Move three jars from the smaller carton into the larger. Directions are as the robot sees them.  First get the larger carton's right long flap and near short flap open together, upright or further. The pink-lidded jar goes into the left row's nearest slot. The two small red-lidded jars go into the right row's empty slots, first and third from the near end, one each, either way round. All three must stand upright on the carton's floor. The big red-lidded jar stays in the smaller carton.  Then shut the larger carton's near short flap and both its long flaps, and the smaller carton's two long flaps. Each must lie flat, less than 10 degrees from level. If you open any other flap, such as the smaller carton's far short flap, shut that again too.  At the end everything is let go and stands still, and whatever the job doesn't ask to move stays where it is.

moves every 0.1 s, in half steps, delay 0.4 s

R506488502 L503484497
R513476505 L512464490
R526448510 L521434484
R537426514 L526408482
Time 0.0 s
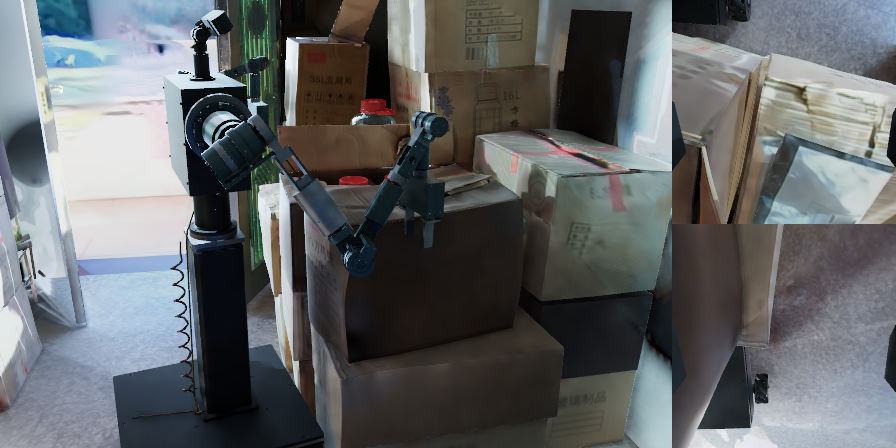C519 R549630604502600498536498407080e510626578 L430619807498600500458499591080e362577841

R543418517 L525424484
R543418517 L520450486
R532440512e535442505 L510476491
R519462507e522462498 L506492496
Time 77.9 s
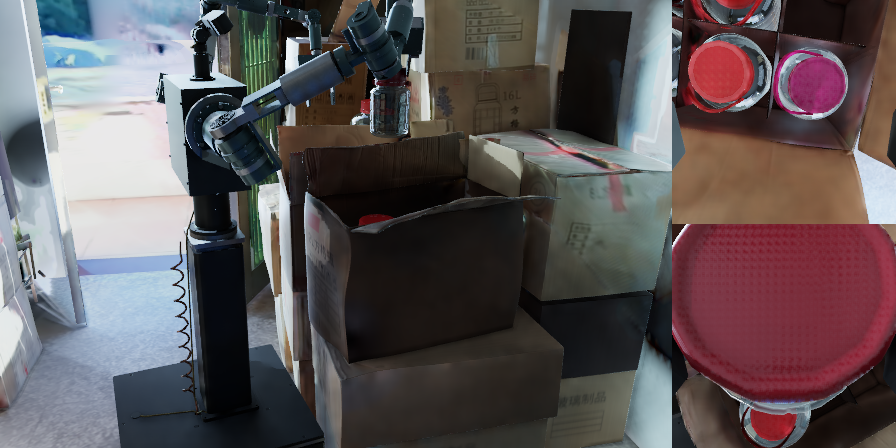C519 R534537685502582558600500496079e521519571 L489576781508597478406500466080e399489796

R437504609504470501490
R437508609504470501490
R446532591502474501490 L504494489
R453556576504480501490 L509488478
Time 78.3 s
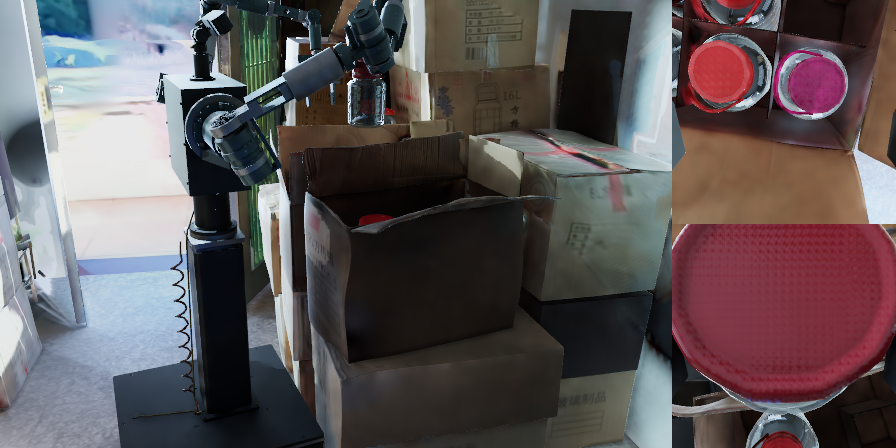C519 R522536706489580558598500518079e519519591 L489576781508597478406500466080e399489796

R469576548504488501490 L514478458500498500500
R481590527 L518470443500494500500
R490596515501498503490 L519468439
R491596512503500503490 L519468439503496499500
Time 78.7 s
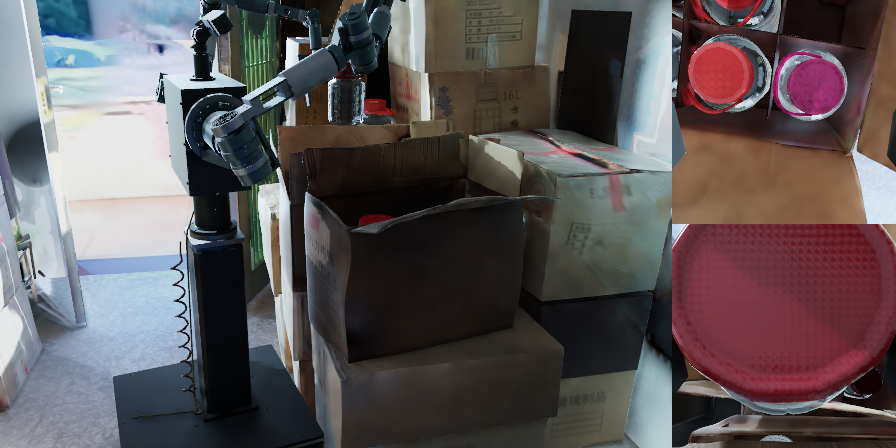C519 R510543729476579557592500539079e515525612 L490575779508597477406500465080e400488794

R493590508 L519466439
R493582506504500501490 L519466439500496500500
R494556504 L519468439
R497536501 L519470441500496500500
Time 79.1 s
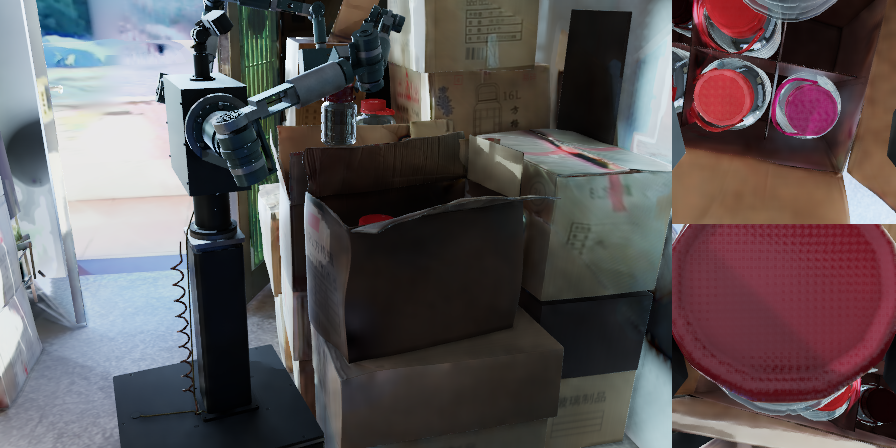C519 R506563734474577558591499541079e519535612 L494568766509597478408500462080e403486787

R499514502 L515476454
L510484469e508496467
L506492485e504496478
hold
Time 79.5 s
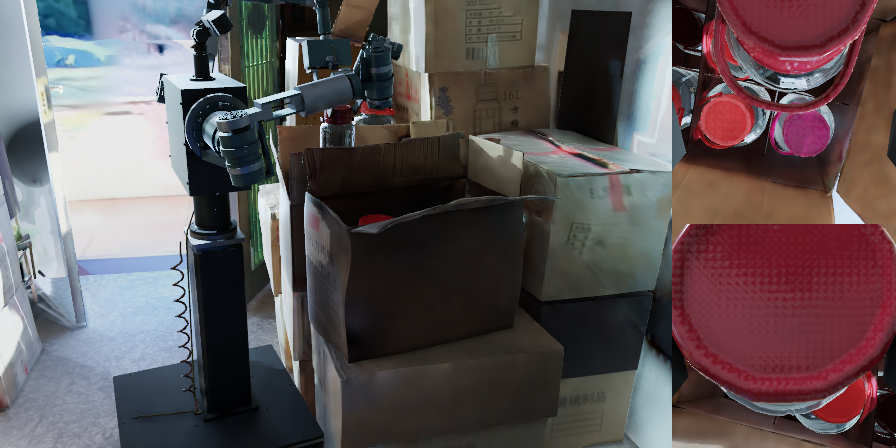C519 R505576735474576560591499541079e523542610 L498561753510597478409500458080e406484778

hold
hold
hold
L498512499500498500500
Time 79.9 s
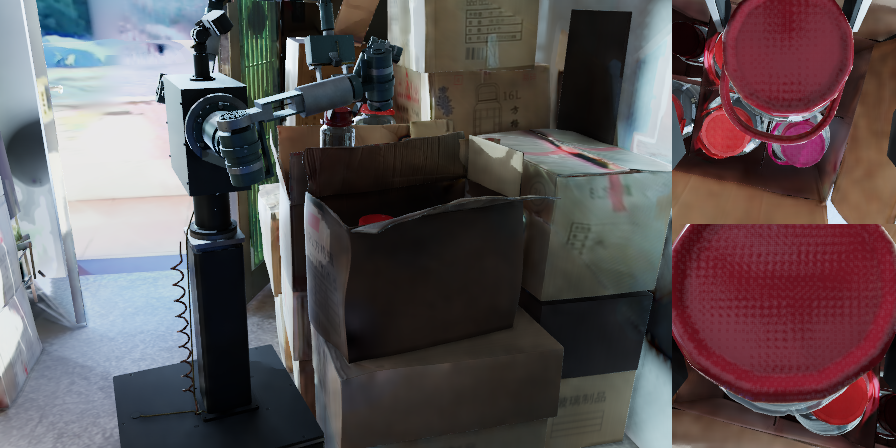C519 R505577735474576559591499541079e524543610 L500559749510597478409500459080e408484773

L498524499
L496538500
L494550500
L494546500502498501500
L498538499
L499536497
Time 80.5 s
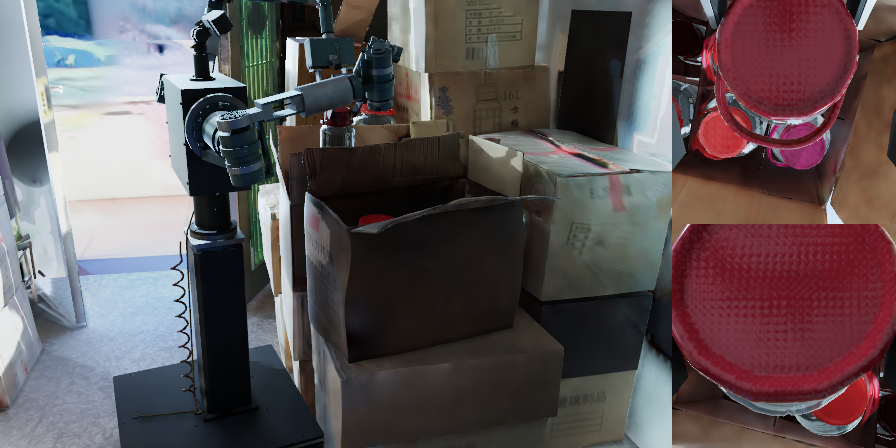C519 R505576735474576560591499541079e524543610 L499563748510597478409500458080e408484774

L498536499
L502524494
L504514489
L504506489
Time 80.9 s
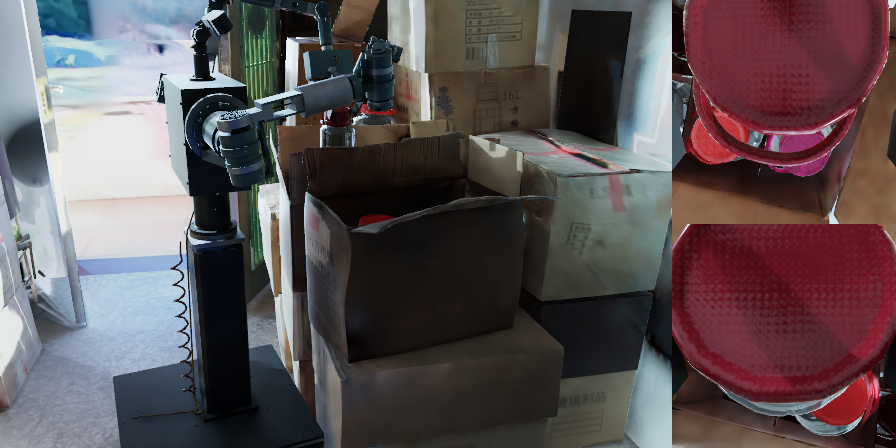C519 R505576735474576560591499541079e524543610 L499572748510597479410500457080e408484774

L504502491
L504500495500500500477
L501500498500500500477
L500500500500500500480
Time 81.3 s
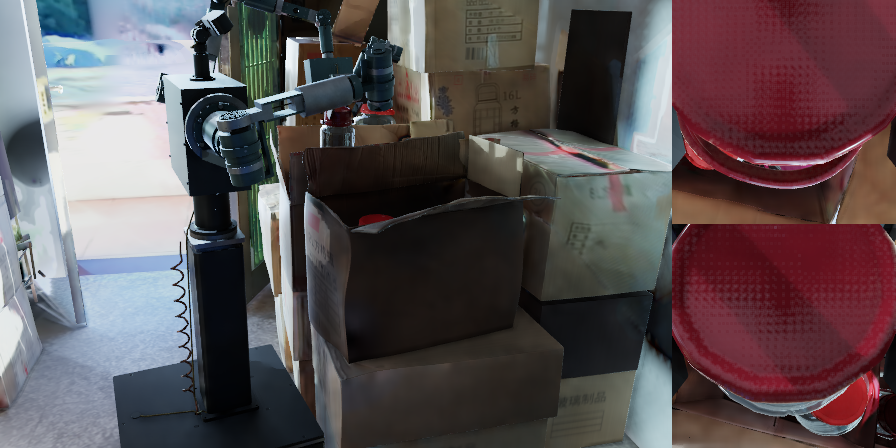C519 R505576735474576560591499541079e524543610 L499576747510597479410500457080e410485774

L500500500500500500480
L501500498500500500480
hold
hold
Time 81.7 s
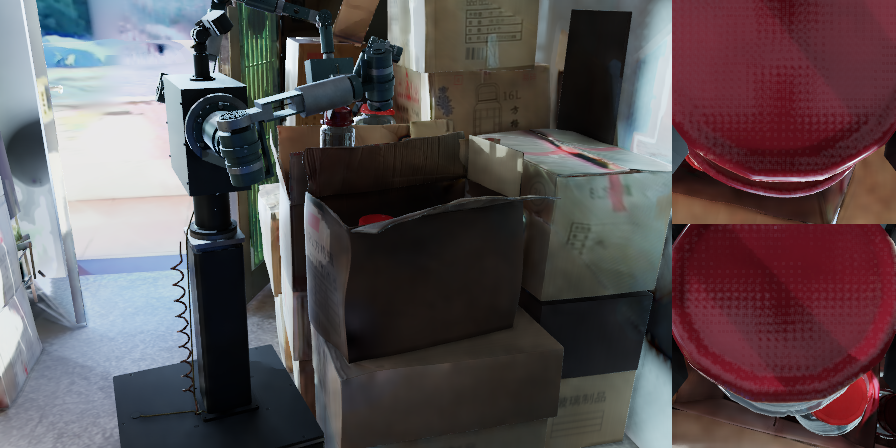C519 R505576735474576560591499541079e524543610 L500576747510597479410500457078e410485774

hold
hold
R500500500500500500514
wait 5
R503490493
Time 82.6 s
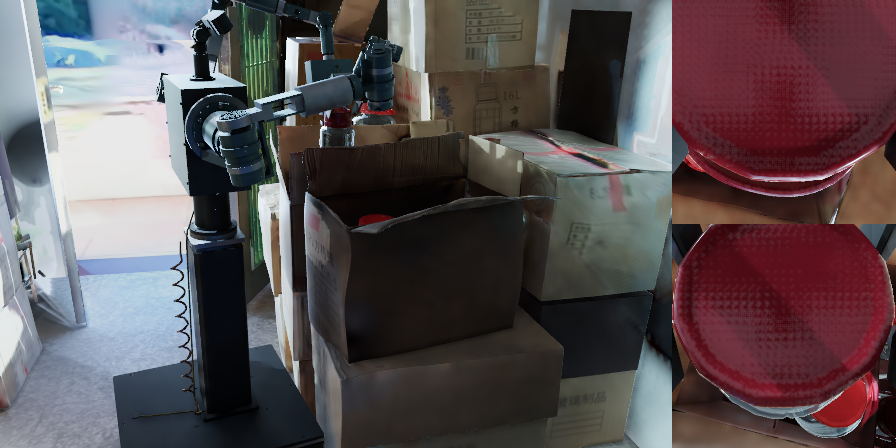C519 R505576735473575560591499542082e524543610 L500577746509597479410499457078e411485773

R506480483
R517458468
R522442455
R526436448 L496502499498506499490
R529436447 L494506498498512499490
R547450445503508499500 L487512495498522499490
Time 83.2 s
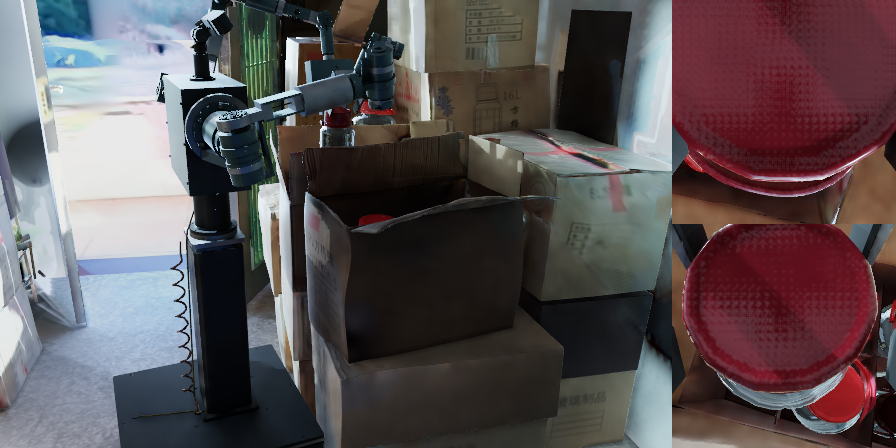C519 R507571732473575560591500541081e524541607 L500577746509597480410499457078e411485774

R562464445504516500500 L481516493498532499490
R583488440506524500493 L475520488496544500490
R599506437508530501493 L469524486496552500490
R606514436508534501493 L469526486496552500490
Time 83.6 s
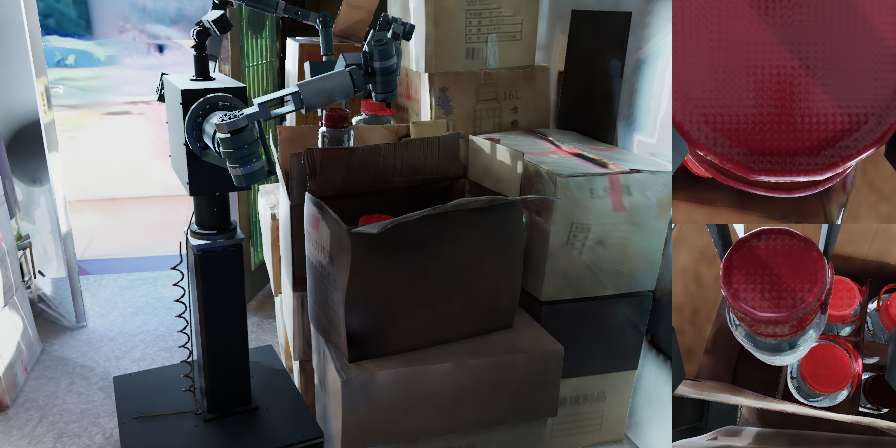C519 R512559722474575561592500540081e526537599 L499578746508597478407500464078e411486776

R609514435508534501494 L469526486495554502490
R605516438508534501493 L469528486495554502490
R607516440508536501494 L470532484494554500490
R608520447506536500491 L474554484496544500490
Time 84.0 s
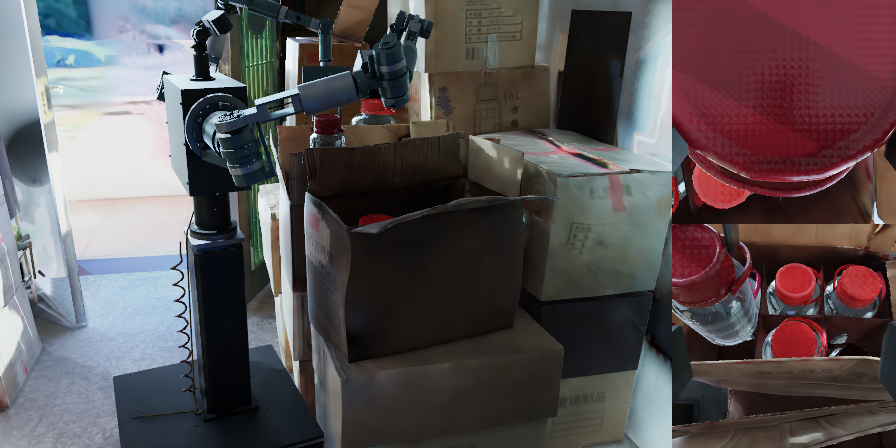C519 R534557707489571570598499517072e529537580 L492583743499597474400500504078e414490784

R610524452506536500492 L479574483497534501490
R613530462506536500488 L484582485497520501490
R616532472505536498489 L491586486499506502490
R613536479503536499485 L494588489
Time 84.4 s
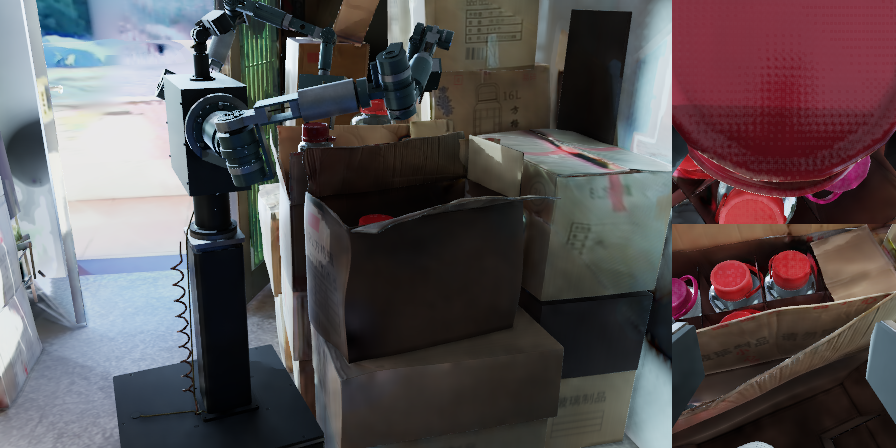C519 R557560695508566575599499490060e530541565 L486591740487596473409500542078e420495789

R612540487503536499488 L497588492
R614542494503536497484 L495588496
R612542498503534499486 L495588496
R610542499501534498483 L494588498
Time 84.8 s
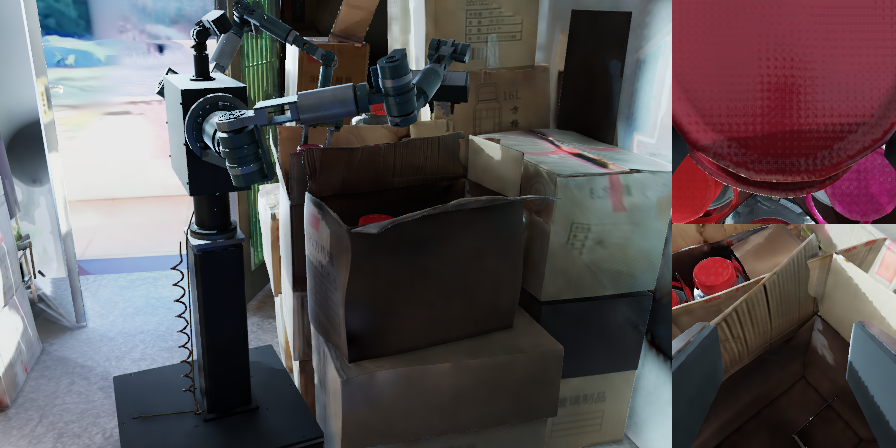C519 R583567689530563572592500462041e530543561 L484610737485595474414500550078e427501791

R609542501501536498487 L496588499
R601538500503532499490 L496588499
R589536502503528499492 L496588499
R561526502501520498492 L496588499
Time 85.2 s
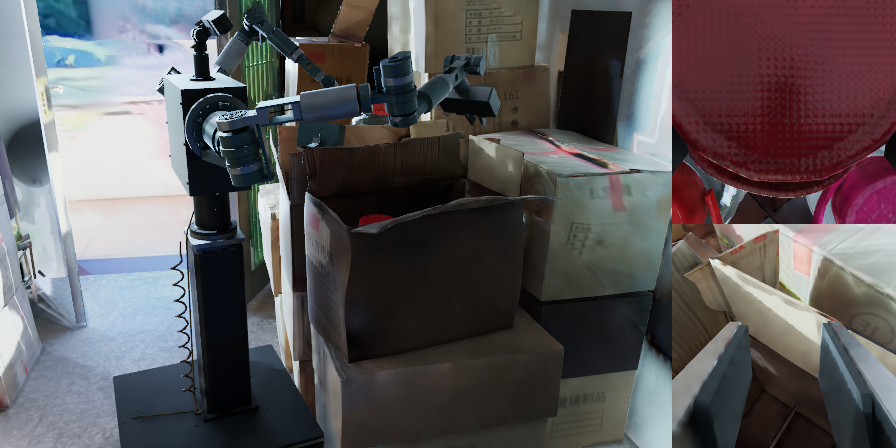C519 R608575687550560562578500437017e531544568 L484629737485595474414500550078e435509791

R533516504500510500495 L496590499
R515508501 L496584499
R502504501 L494578498
L496558499
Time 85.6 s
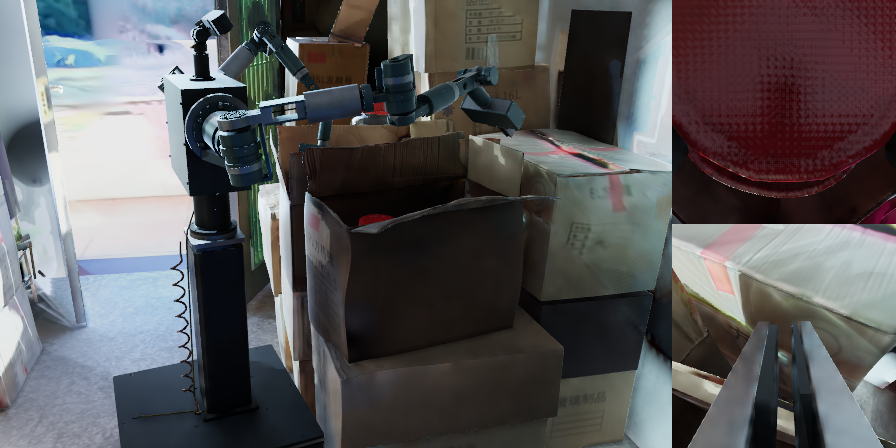C519 R628583687563559551563500422000e532546580 L484648737485595474414500550078e444519790

L496540500
L498530499
L498528499
L496522499
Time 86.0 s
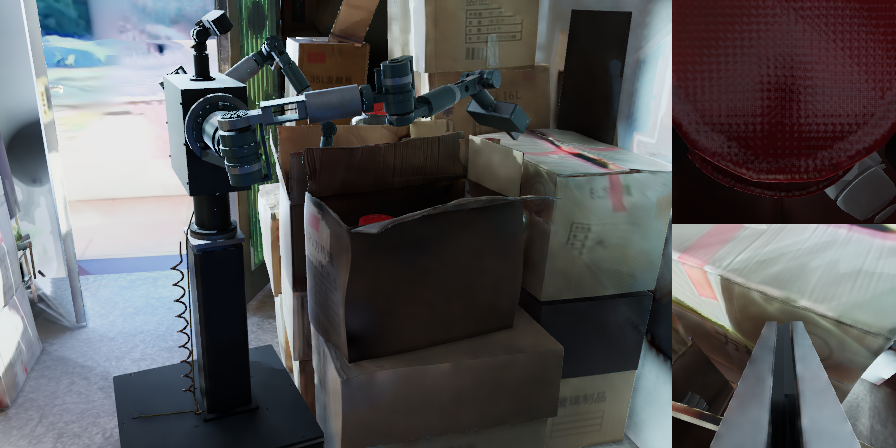C519 R630584687564559550561501421000e532547583 L484664737485595474414500550078e450529790

L496518499
L498516499
L500514500
L498508499
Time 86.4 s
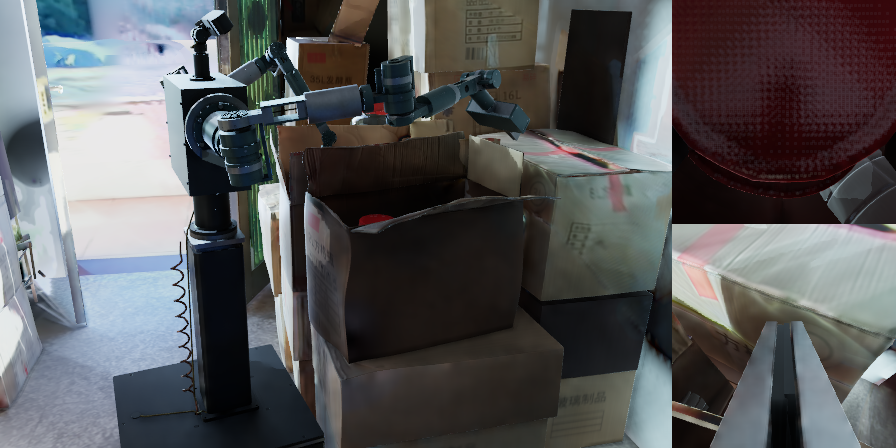C519 R630584687564559550561501421000e532547583 L484670737485595474413500550078e452534790

hold
hold
hold
R509512504 L499500502500500500514
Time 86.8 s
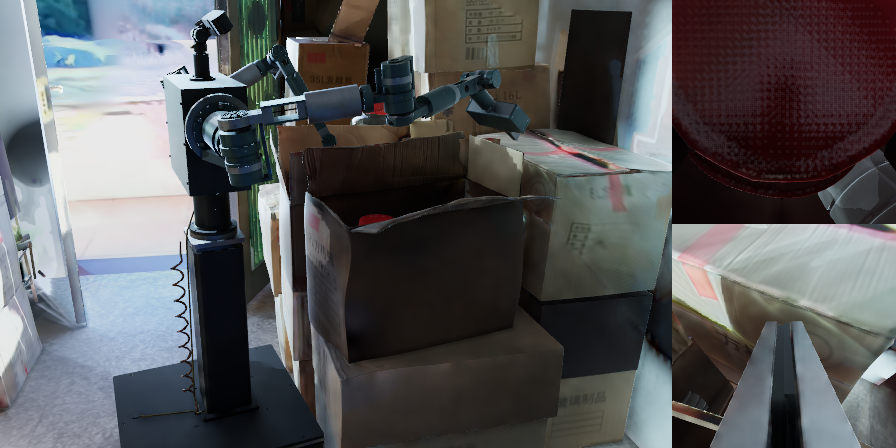C519 R630584687564559550561501421000e532547583 L484672737485595474414500550078e453535790

R519524507
R534546513
R547564518499502497500
R522552509497502501500 L502496505
R493532502496498505500 L505494508
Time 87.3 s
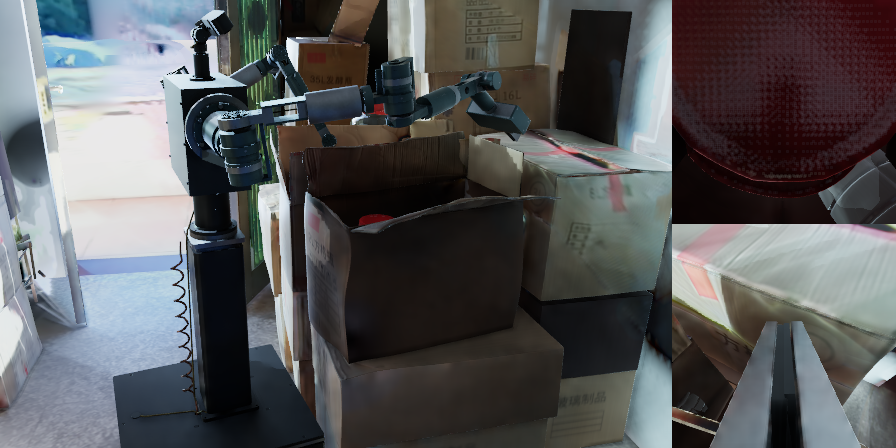C519 R632586688564559550561500421000e532549586 L484672737485595474414500550081e453535790

R460502482493494506500 L506486511
R429486468492492510500 L508478514
R420490458489492511500 L507454509
R412502455487490512500 L503432503
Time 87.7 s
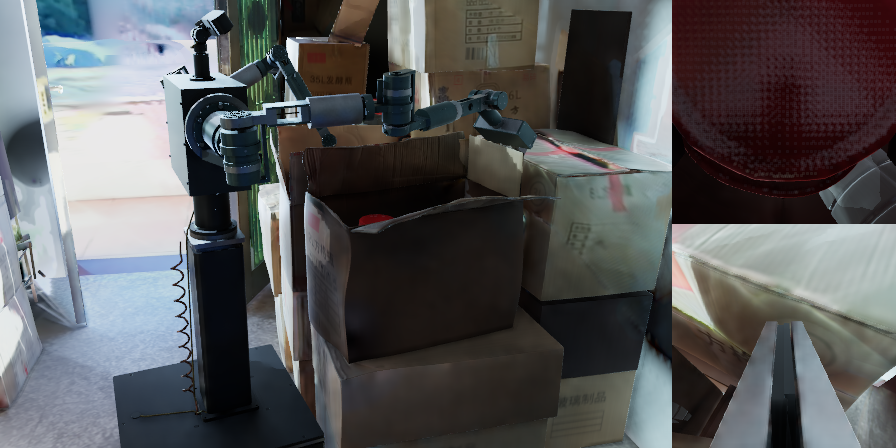C519 R637596690564560549561499421000e532553590 L484671737485595474414500550080e453535790

R414520456484488513500 L503414503
R419534460483488515500 L505404504
R428552464483488517500 L507386505
R435568469480486518500 L505372504
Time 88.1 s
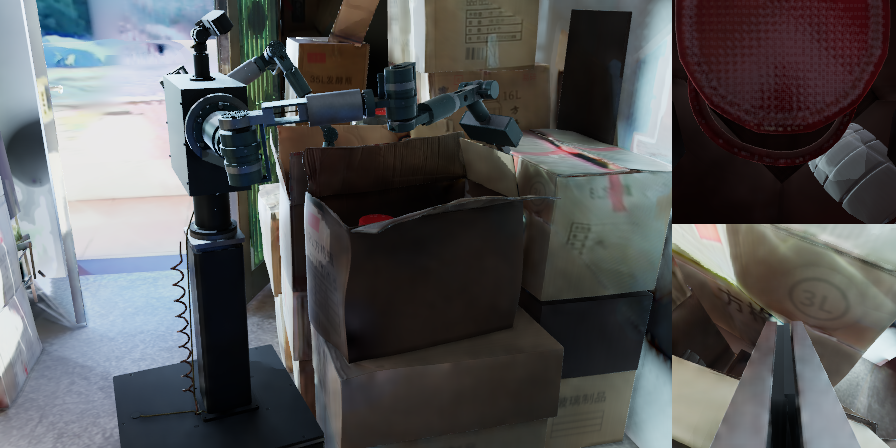C519 R621595684556568548566499425000e533550579 L485664739484595474414500551080e450530791

R451576477482486519500 L492372505498508499491
R465582484483488517500 L476372506497516503491
R480566490487492512500 L446388507493530508476
R493546497493494508500 L420402508489542511478
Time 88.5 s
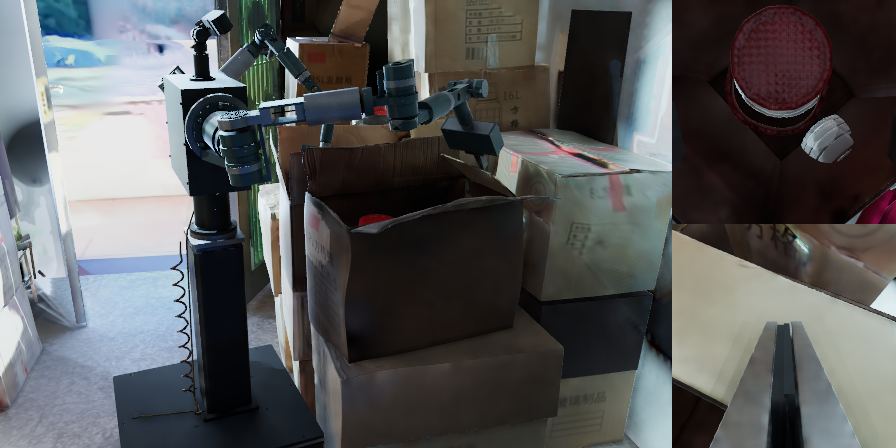C519 R602607675540582542574498433000e532548571 L485638740484595474414499550080e440515793

R496534499496496505500 L407414507487548512469
R498528499496496505500 L401420507486552514474
R498514499 L405428506488548515473
L412434507489544513478
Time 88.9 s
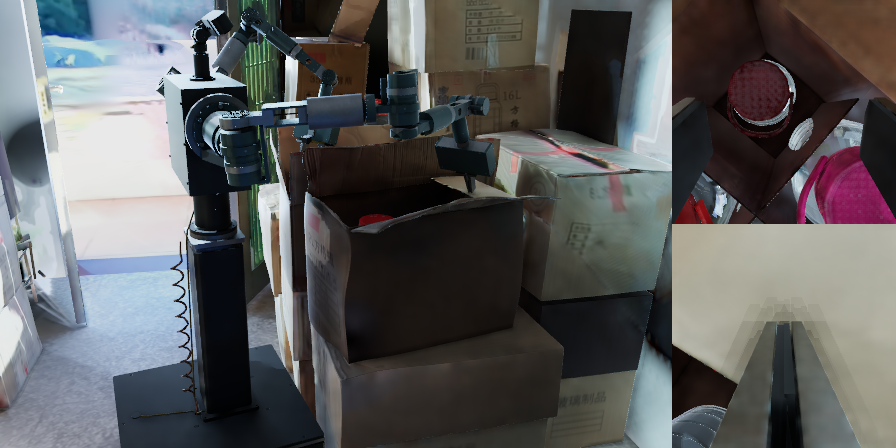C519 R597621672528589535579499439000e533553573 L473614741471592474427497568053e429506796

R500488500 L440454505493530508485
R502478501 L465474502496518505491
R502458501 L483488500497510501500
R500442500 L497496501
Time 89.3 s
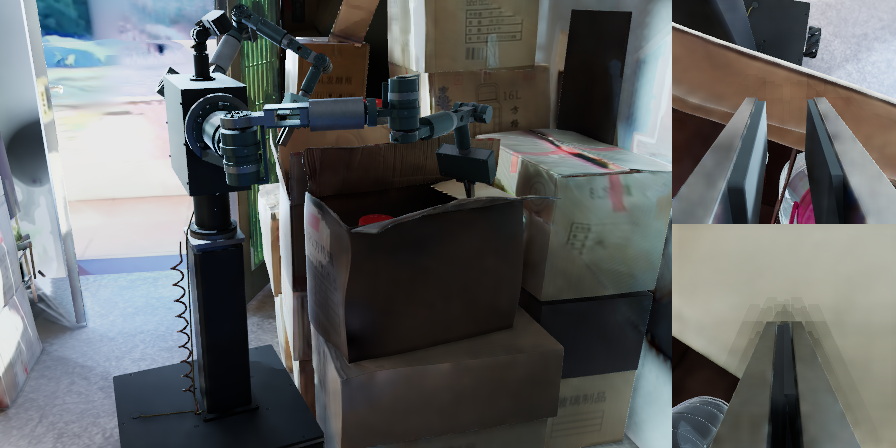C519 R597625672526590534580500440000e533554574 L452598742452585479458499591008e422503801

R501450503
R501466503
R500484500
R500496500
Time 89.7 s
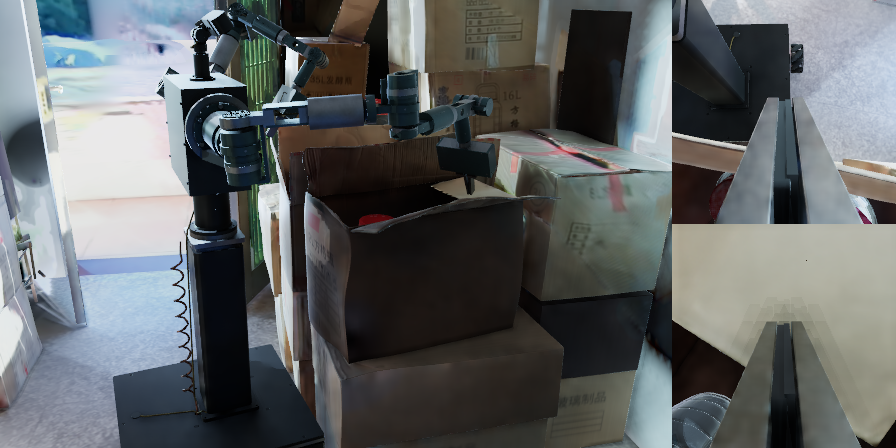C519 R596618672525591534580500440000e533552575 L447594743449584482466500594000e419503802

hold
hold
R499492487501496498500 L491512496
R495484474503490499500 L479526494
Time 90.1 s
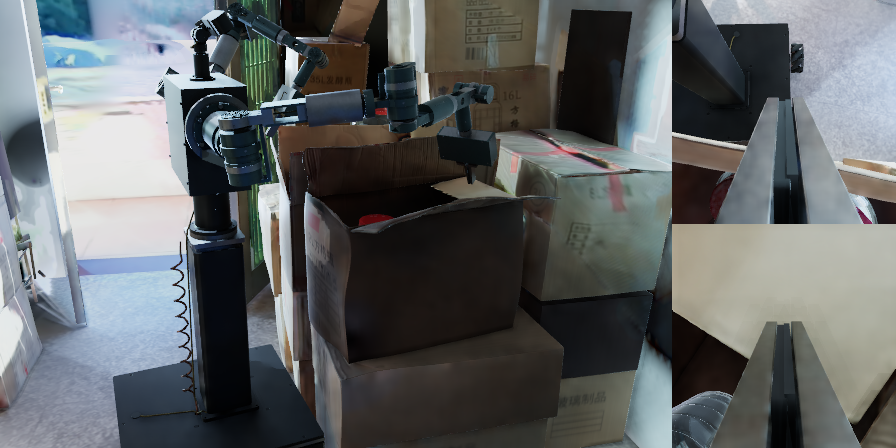C519 R596612672526590534580500440000e533549574 L447594743449584482466500594000e419503802

R489466446507478498500 L457550488
R483450421510468495500 L442570484
R482442401513464494500 L444570485
R483436393515462495500 L453564484
R478446389512460496500 L493526495502498501500e515522510
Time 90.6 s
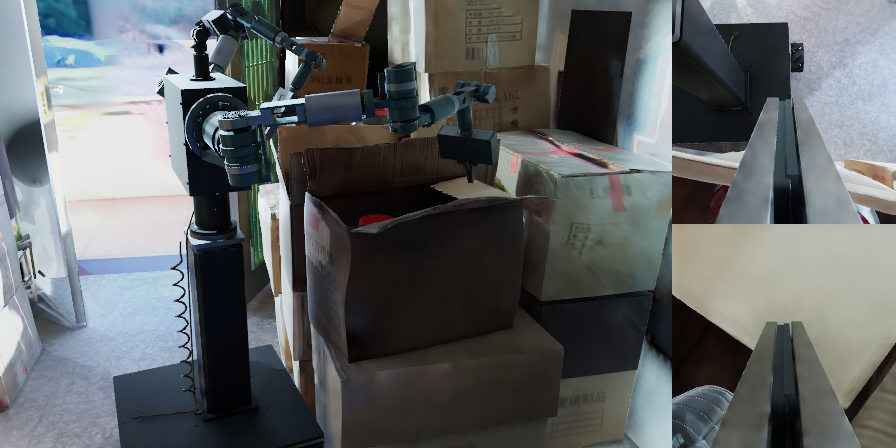C519 R594609667523589539586500450000e532549566 L443600741450585482466500594000e419504803

R477458382512460496500 L533492504503496497500e510514508
R479496383510468497500 L567476509503496493500
R481528383507472498500 L587466514504496491500
R478546384506474502500 L597476516504496489500
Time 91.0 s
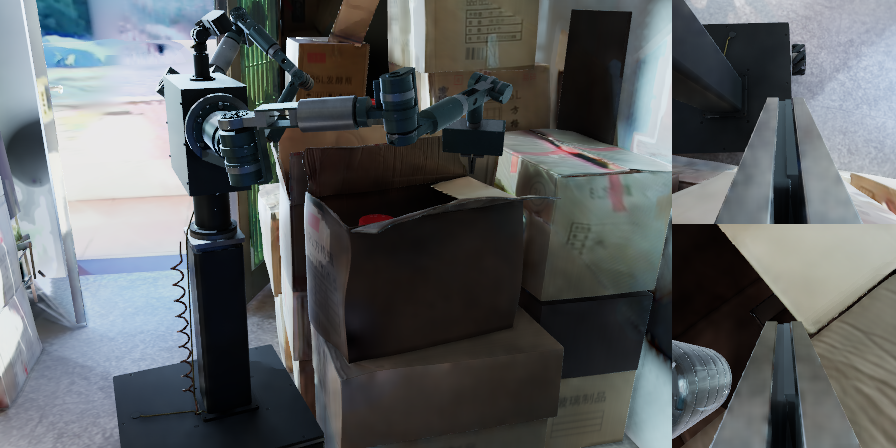C519 R589596645511584553598500479000e527551543 L435612739449584482466499594000e421506805

R477556386504478501500 L601488517504494489500
R477560393502478501500 L599504515506494490500
R477558399504478501500 L597516516507494488500
R477576442504484501500 L592532516507494488500
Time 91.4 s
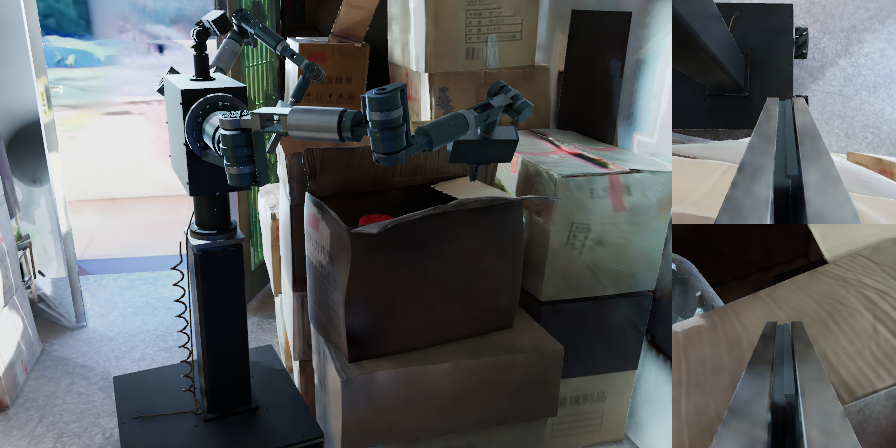C519 R583599620498580559600500504000e519556527 L453606742456588483463499593000e424507803

R477594481502488501500 L590544516507494488500
R477594521499492502500 L579560513505494487500
R481588550 L570570512505494487500
R484556547 L556580511507494488500
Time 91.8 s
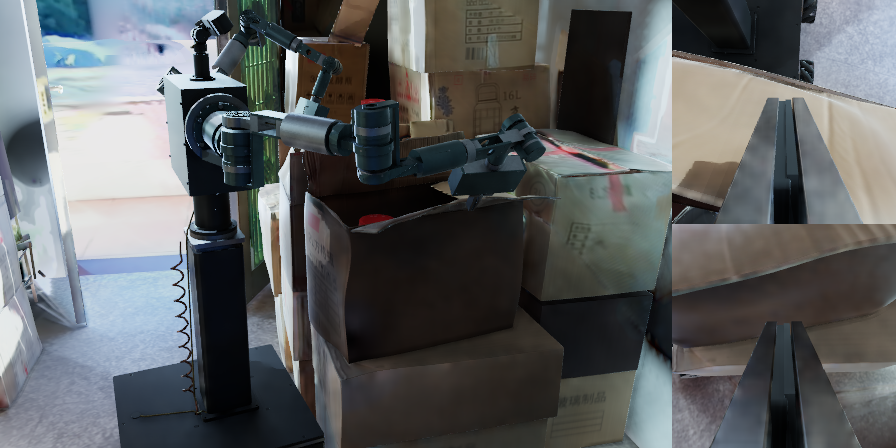C519 R579610602489579560598499519000e514561518 L471608745464592485459499591000e430509798

R487526534 L545588506507494488500
R495472519498500499500 L526578504505494491500
R499432504496500499500 L512564502504496495500
R497410514496500499500 L506548500502498494500
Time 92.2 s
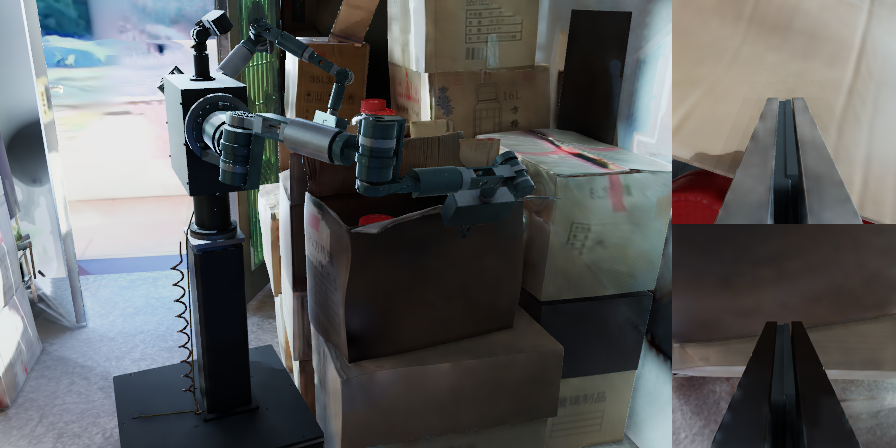C519 R574630608486579559597500524000e514565518 L491623748477597488454500589000e439515793

R492404527494500498500 L502540501502498494500
R483410543495500496500 L500530500
R478418556495500496500 L500522500501498498500
R472432568494500498500 L500510500
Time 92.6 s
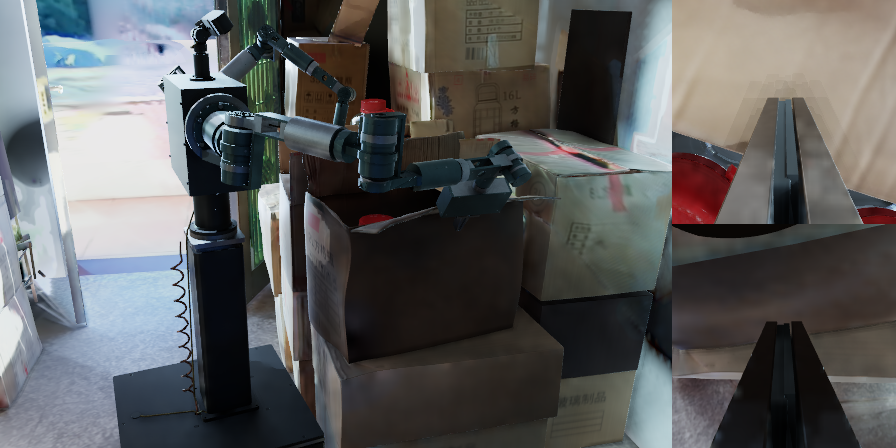C519 R573619611486581557597501523000e515563520 L495638749483598491451500587000e444520792

R468444578494500498500
R463464584493498497500 L500484500
R461478590493498497500 L500468500
R458500591494498498500 L502442505
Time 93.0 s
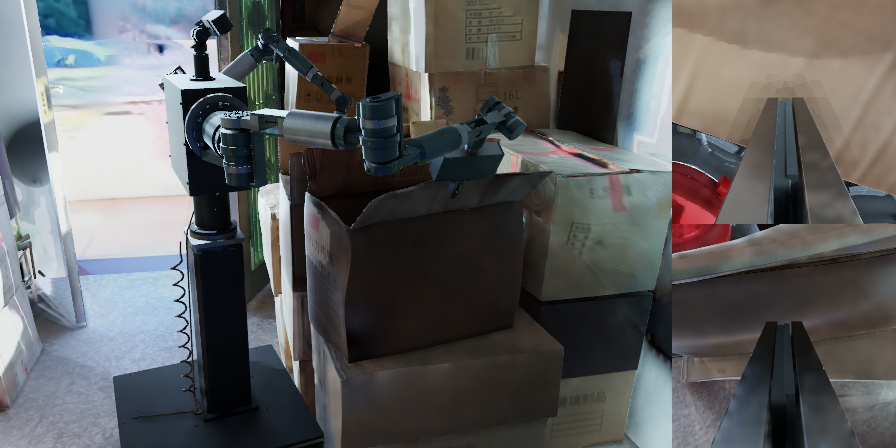C519 R569602622488583554598500522000e518556525 L495643749485599491450500587000e445522791

R459518589494498498500 L503420508
R462540582492500499500 L507410531502500494500
R466554577492500499500 L511406554505500491500e447446514
R469568563494498500500 L514402570506500490500e442448518
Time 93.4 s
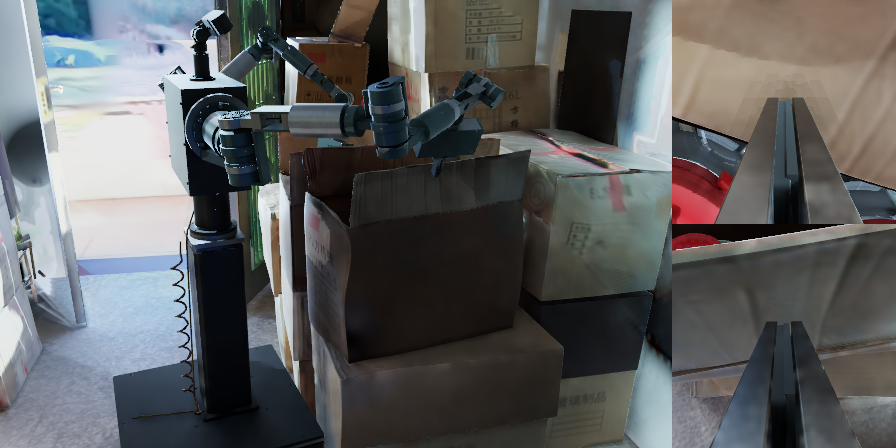C519 R561597642489586550597499522000e524552536 L494636750484598492450499587000e442518792

R474578550494498500500 L514402580507500488500
R483568532494500500500 L515402583507498488500
R489552517496500500500 L515402583505498487500
R495536509 L510424596504500489500
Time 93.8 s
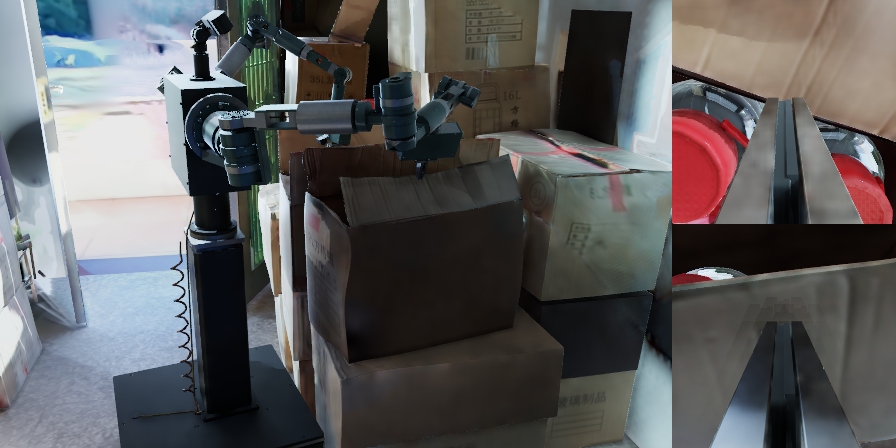C519 R554608658490589545597499523000e529553546 L496616759489599495451499587000e433509795

R496530505496500499500 L506444612504500491500
R497516503 L503476619
L499502624
R500486500 L499512626
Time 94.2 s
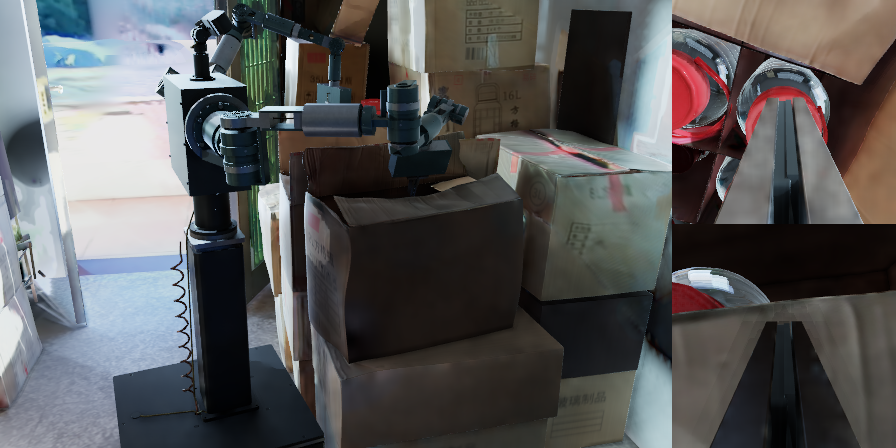C519 R552619663490590542597500523000e531556552 L499598776497600499451500587000e422503800

R500472500 L497516625
R500450500 L496516616
R502430501 L498514606
R503442503 L497510574
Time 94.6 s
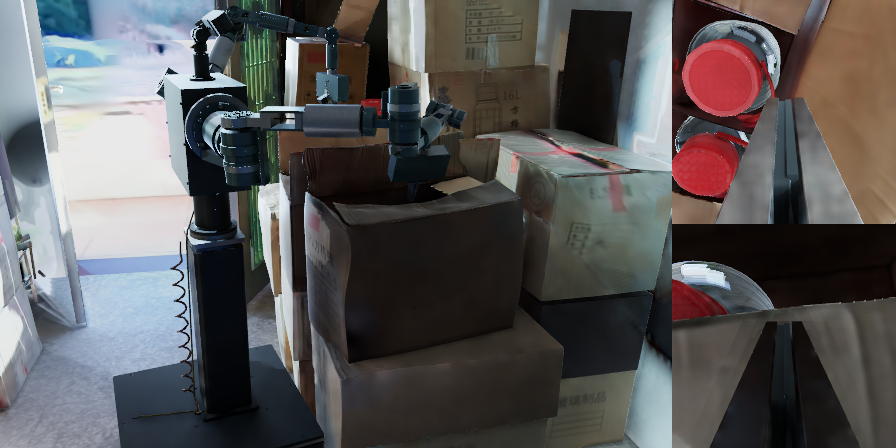C519 R552622663491591541597499523000e531556553 L499594802501600500451500587000e415506810

R501462503 L498506544
R500480500 L501504520
R500494500 L500502504
hold
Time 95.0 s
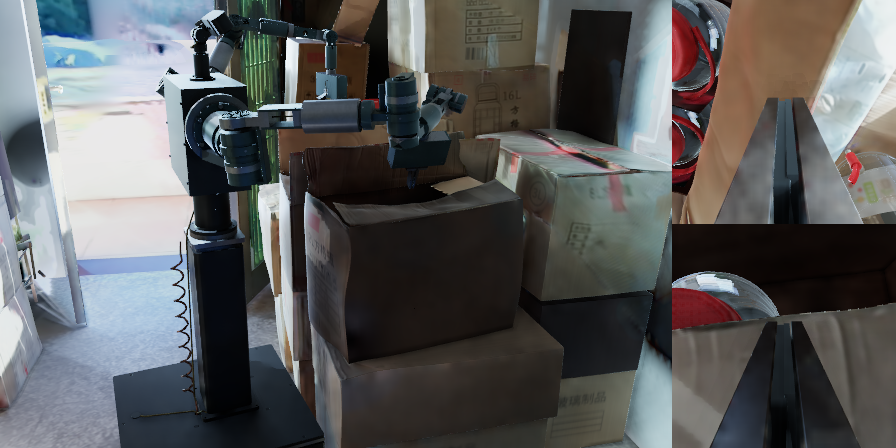C519 R551609663491591541597499523000e531552553 L498597829500600500450500587000e414513817

hold
hold
R497488507 L500516500
R494474517 L500530500
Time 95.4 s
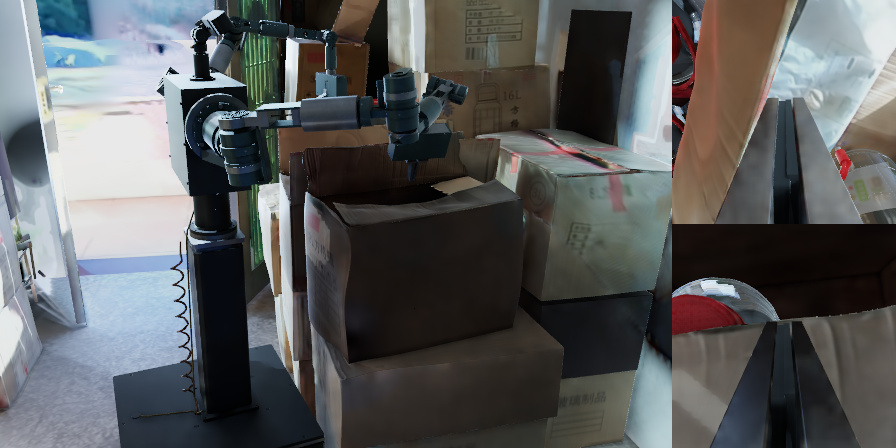C519 R551607663491591541597499523000e530550554 L498597831500600500450500587000e414515818

R485444533498498499500 L498560499
R479422548 L498584499
R474408563496498499500 L499568491
R471400570 L500546483
R462422588498498499500 L505500464
R454446602 L509460443
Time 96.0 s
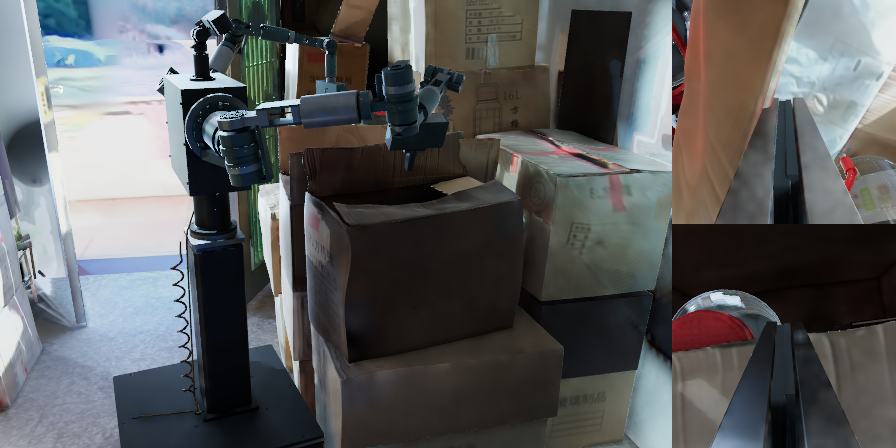C519 R548596669491591540597500523000e530545562 L498609831501600500450500587000e415517819

R449474611 L515450427
R445494614 L515454416
R448504607 L516468408
R452506597 L518480404
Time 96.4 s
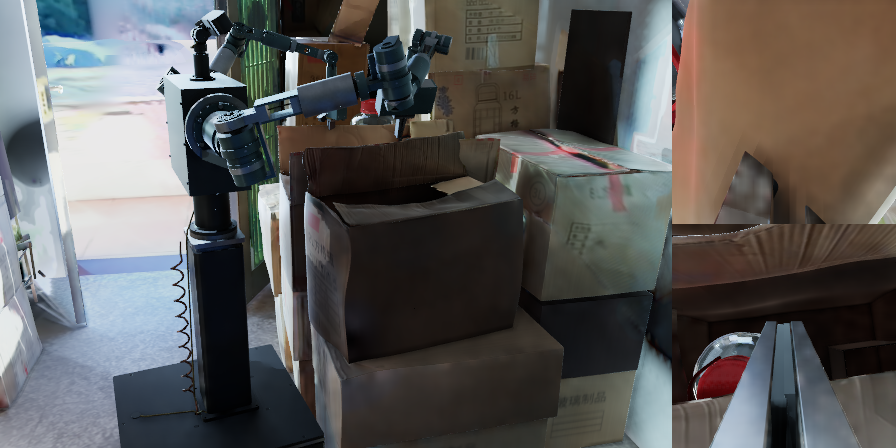C519 R541580687490592537597500524000e529536581 L499611824500600500450500586000e417517818

R465534568 L518498402
R477562543 L518510402
R494564510 L514526407
R503554486 L513540411
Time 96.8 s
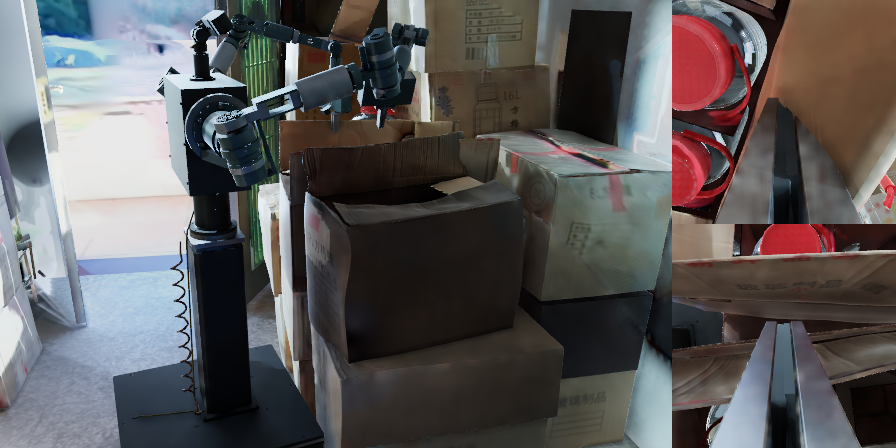C519 R531579710491592537597500524000e525535599 L503604804499600500450500586000e421511810

R519524456 L512554419
R530502432 L512566425
R538506418 L509578437
R541516411 L506584446e546526464
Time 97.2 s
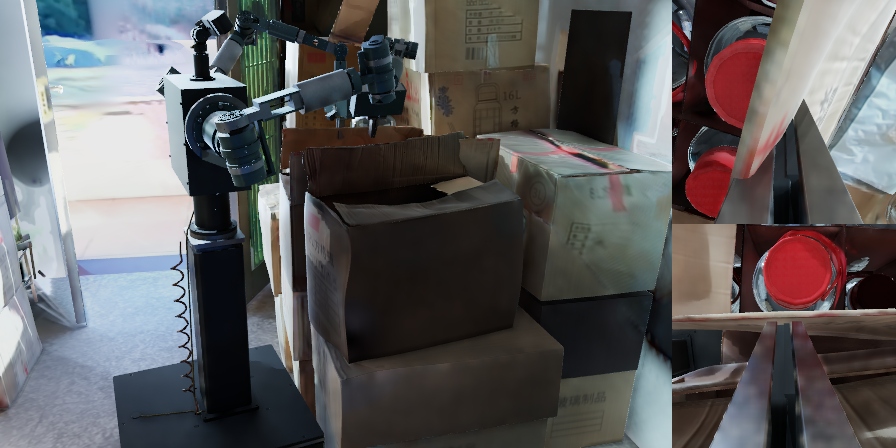C519 R528590715491592538597500524000e525539604 L507607786501600500450500586000e426509803

R543532411 L503574465
R538546418 L498562482
R532562427 L498548489
R529574436 L500538494
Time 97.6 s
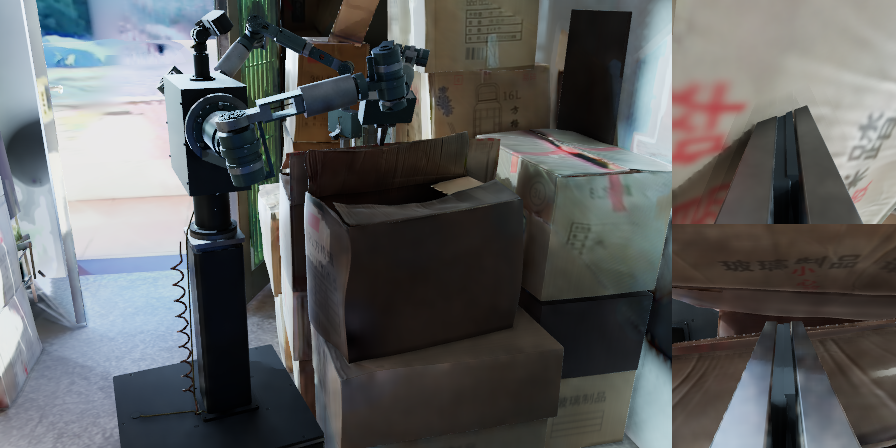C519 R536593698491592538597500524000e529542588 L510624769501600500450501587000e436513796

R521576452 L500530496
R513574466 L499522497
R508556479 L499510497
R502540488
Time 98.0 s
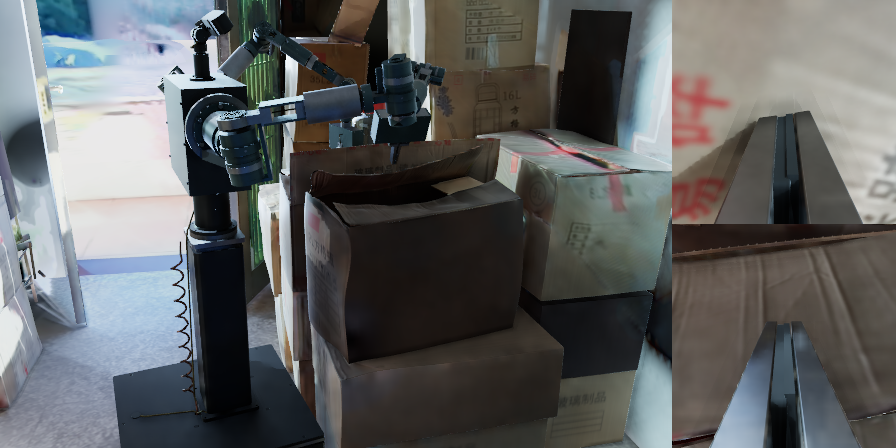C519 R543605682491592538597500524000e532547573 L510635766501600500450500587000e441517793

R501530492 L500484500
R502524494 L500468500
R501514498 L503440499
R500504500 L503418493
